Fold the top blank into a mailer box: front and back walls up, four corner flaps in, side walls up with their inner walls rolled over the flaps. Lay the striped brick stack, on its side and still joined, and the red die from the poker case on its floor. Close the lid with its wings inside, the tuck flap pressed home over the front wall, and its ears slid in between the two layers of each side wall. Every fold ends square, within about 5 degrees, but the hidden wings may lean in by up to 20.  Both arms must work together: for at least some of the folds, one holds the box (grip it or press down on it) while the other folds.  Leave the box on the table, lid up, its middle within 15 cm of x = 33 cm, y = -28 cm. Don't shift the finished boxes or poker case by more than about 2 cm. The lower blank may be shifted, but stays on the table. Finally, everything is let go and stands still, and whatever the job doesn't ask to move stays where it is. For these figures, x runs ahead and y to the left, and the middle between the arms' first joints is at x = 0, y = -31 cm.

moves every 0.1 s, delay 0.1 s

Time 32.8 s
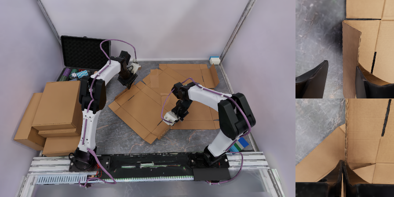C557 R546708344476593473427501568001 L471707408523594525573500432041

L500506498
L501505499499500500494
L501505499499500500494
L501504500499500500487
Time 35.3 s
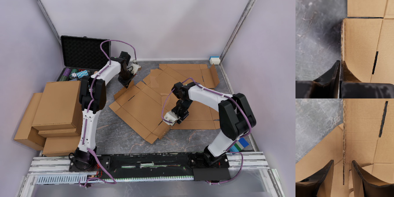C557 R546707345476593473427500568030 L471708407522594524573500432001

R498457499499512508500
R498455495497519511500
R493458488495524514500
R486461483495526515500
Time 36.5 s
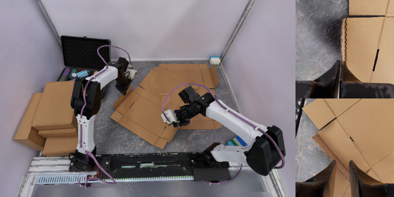C557 R535690330442581491467487593019 L468707393519596522584495446001

R465502488498521514491 L491469481506484503500
R464503486499522514493 L491467479506484503500
R463501490500526515494 L490466478506482503500
R466501492500523513500 L489470479505484503500
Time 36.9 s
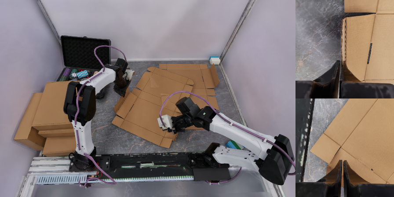C557 R527693321434575498481486597002 L467702385516596525591496458001

R464499492500525515500 L488468476506483503500
R461496494501528517500 L488468474505482503500
R466497496501526516500 L488472476505484503500
R462497495501527518500 L487470473505483503500
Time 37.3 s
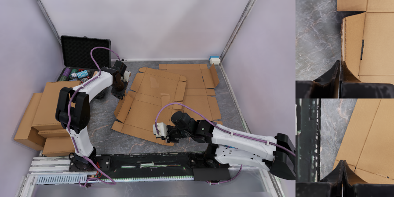C557 R520697312429570507496486599000 L465697376511595528596497472001

R458495499501531520500 L486470470504481503500
R463495503502528518500 L486474475504484504500
R460499503501528520500 L486472472504483504500
R457499508501531523500 L484472469504481504500
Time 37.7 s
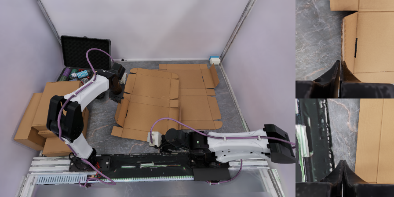C557 R511700306426565518512486598000 L464691368508595530599496486001

R462497510501527521500 L485477474503484504500
R461498509500525522500 L487481483503488504500
R461493515501526524500 L489487494503493505500
R460496515501525524500 L490492499503495505500
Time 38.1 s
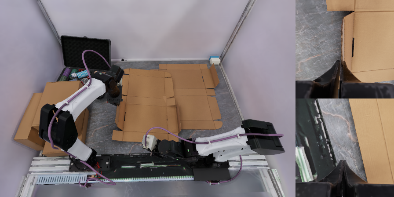C557 R503706305426559533531486594000 L462686361504595531600496498001

R464496511500521522500 L491492499503497505500
R467488511500519523500 L491492499503498505500
R468482511500517522500 L492492500503499505500
R470481509500515520500 L494492500503500503500
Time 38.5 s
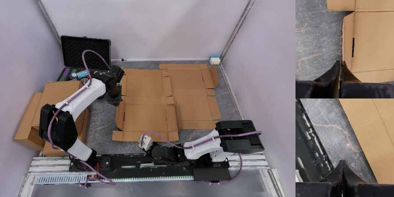C557 R498713307428553544545488588000 L461686360501595531600499501001

R472481508500513519500 L496493501503500502500
R474482507500511517500 L499495502
R477484507501511516500 L501497503
R477485506501510515500 L502499503
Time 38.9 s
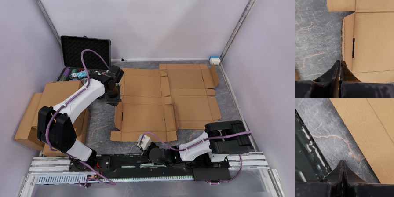C557 R494713308428549550553491585000 L460685360498594533600501502001

R478485505500510515500 L502499503
R481484505500508514500 L502499503
R484482505500507513500 L502499503
R486482504500506512500 L502499503
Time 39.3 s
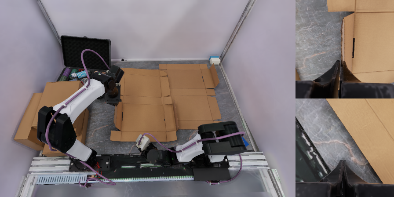C557 R491714308428546553556492583000 L460685360498594533600502502001

R487483504500506511500 L502499503
R487484503500506510500 L502499502
R488484503500506510500 L502499502
R489486503500504509500 L502499502
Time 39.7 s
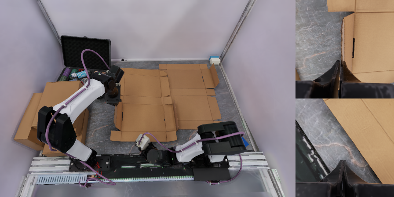C557 R490713309428544554558494581000 L460685360498594533600502502001

R493491502500503507500 L502499502
R496495502500502504500 L502500502
R499498501 L502500502
L501501501
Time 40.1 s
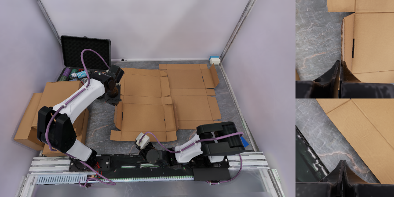C557 R488710310427539557561498579000 L460684360498594533600501502001

hold
L501501501
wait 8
R489504509
R478507519
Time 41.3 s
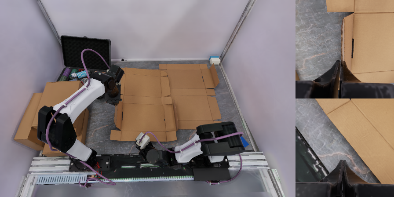C557 R488710310427538557561499579000 L460684360498594534600501502001

R469510526
R471508532 L499508499
R474503532 L499515499
R482498523501497500500 L498522499
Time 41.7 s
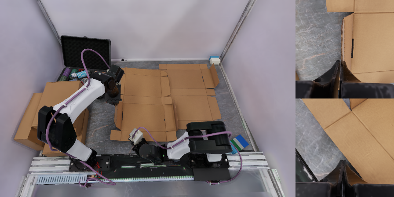C557 R480712316428539557562499578000 L460684361499594534600500502001

R489498517 L496529496
R497498512 L488533492496500502500
R500497511 L482533490495500502500
R500494512 L473536491495500502500
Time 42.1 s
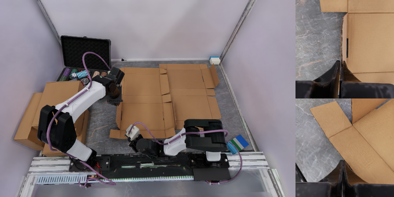C557 R476712319427539555560500580000 L461689362500593537600499502001

R500491513 L467538491496501502500
R500491512 L473530491497502502500
R500488513 L481530490498503501500
R500486514 L489527490498503500500
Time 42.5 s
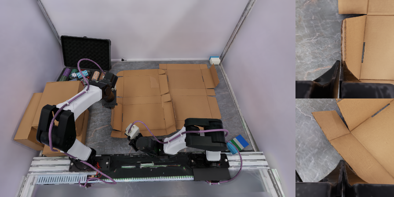C557 R476712321427540555560499580000 L452698362497594535600502504001

R499485514 L492525490498503499500
R499486514 L493524490497502499500
R500488513 L496523490497502499500
R500490512 L497523490497502500500
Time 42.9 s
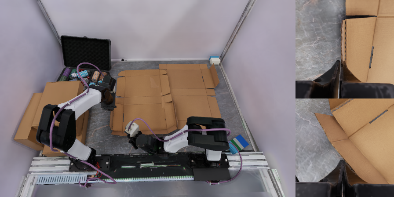C557 R476710323427540555560499580000 L450703362498593536600501503001

R500489512 L497523490496501500500
R500489511 L497522489496501500500
R500490510 L497518489496501500500
R499489511 L497515488496501500500
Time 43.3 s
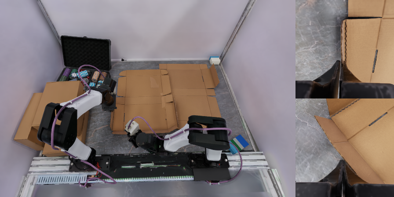C557 R476709324427540555560499580000 L450707363498593537600501502001

R499489513 L496512488496501500500
R499488515 L496511488496501500500
R500488513 L496511487495500501500
R500490510 L496511487495500501500
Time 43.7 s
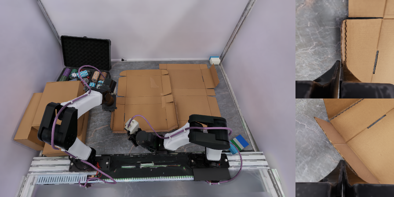C557 R476708326427541555560499580000 L451708363499593537600500502001

R500491507 L496510487495500501500
R500492507 L496508488495500501500
R500492507 L496505490496500501500
R500492507 L497503492497500501500
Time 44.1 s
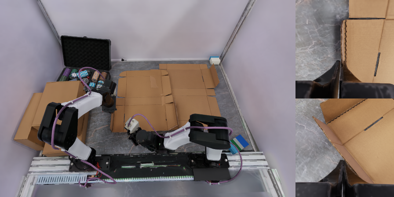C557 R476708326427540555560499580000 L450710362499593536600500502001

R500492506 L497502493497500501500
R499494504 L498502494497500501500
R499497502 L498502494
L498502495
